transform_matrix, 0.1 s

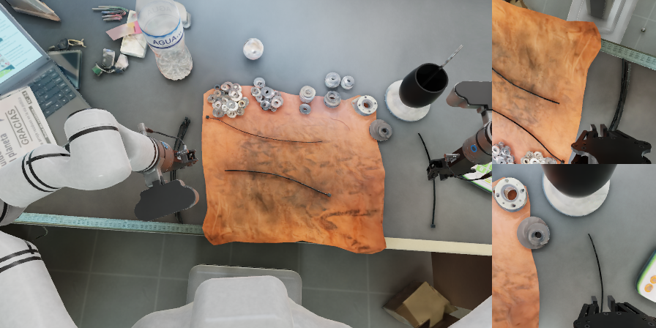R 331 -420 29, -10 -3 -99, 0 -100 3, 22. L 339 140 43, 20 -15 -97, -30 93 -20, 12. Camera 151 10 739, 26 0 -96, 2 -100 1
right matrix: 0.995 0.001 -0.101 0.331 -0.002 -0.999 -0.032 -0.420 -0.101 0.032 -0.994 0.029; gripper: 0.022
left matrix: -0.934 -0.296 0.199 0.339 -0.327 0.934 -0.147 0.140 -0.143 -0.202 -0.969 0.043; gripper: 0.012

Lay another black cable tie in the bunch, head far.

right matrix: 0.995 0.000 -0.102 0.331 -0.003 -0.999 -0.032 -0.420 -0.101 0.032 -0.994 0.029
left matrix: -0.879 -0.438 0.186 0.353 -0.465 0.874 -0.142 0.110 -0.100 -0.211 -0.972 0.045; gripper: 0.018
